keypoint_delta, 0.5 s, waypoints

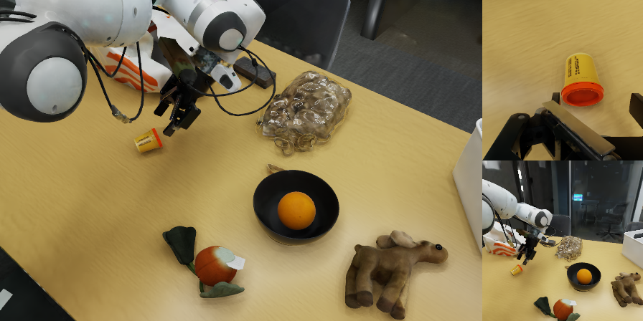R -177 677 709, -62 73 -30, -41 2 91, 73. Camera 735, 1 75 66, 100 -1 0

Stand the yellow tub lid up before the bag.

R457537467502505509503500500
